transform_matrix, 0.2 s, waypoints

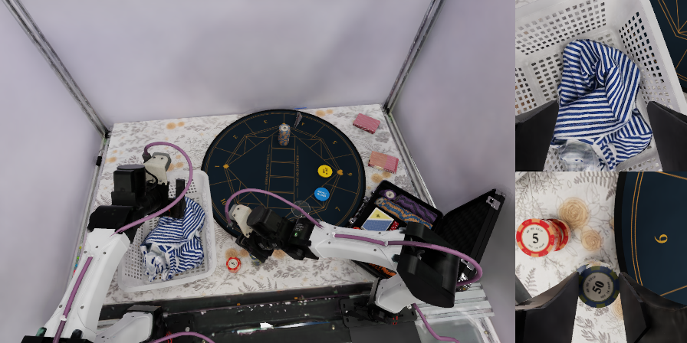R 193 21 80, 33 56 -76, 85 -52 -2, 40. L 306 245 185, 67 -22 -71, -28 -96 3, 88. Camera -101 15 930, 54 -3 -84, -9 -100 -2
right matrix: 0.407 0.853 0.326 0.193 0.645 -0.521 0.559 0.021 0.646 -0.017 -0.763 0.080; gripper: 0.040
left matrix: 0.690 -0.280 0.668 0.306 -0.177 -0.960 -0.219 0.245 0.702 0.033 -0.711 0.185; gripper: 0.088

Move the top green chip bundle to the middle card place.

right matrix: 0.476 0.770 0.424 0.274 0.568 -0.638 0.521 -0.009 0.672 -0.007 -0.741 0.104; gripper: 0.026
left matrix: 0.689 -0.279 0.669 0.306 -0.176 -0.960 -0.219 0.245 0.703 0.033 -0.710 0.185
